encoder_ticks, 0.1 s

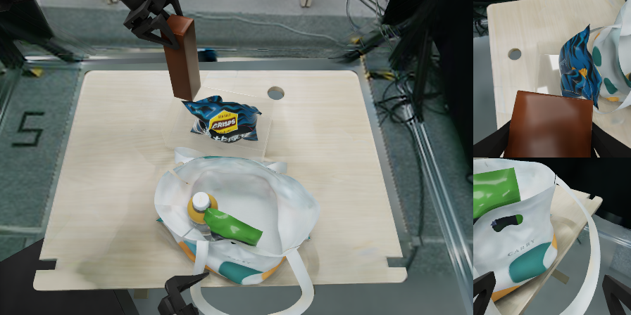R joints 2 6 -2 -112 -6 0 42, 443 -237 103, 93 -1 -36, 0 -100 1, 99. L joints 81 -39 -73 62 84 -23 -57, 636 205 278, 44 -49 -75, -71 -70 4, 51. Camera 436 -279 747, 27 37 -89, 83 -56 3
2069,2114,2023,770,1979,2051,2520,99,2969,1610,1221,2749,2998,1782,1396,51

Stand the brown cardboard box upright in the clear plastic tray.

2069,2114,2023,770,1979,2051,2520,99,2920,1615,1239,2751,2959,1770,1418,41
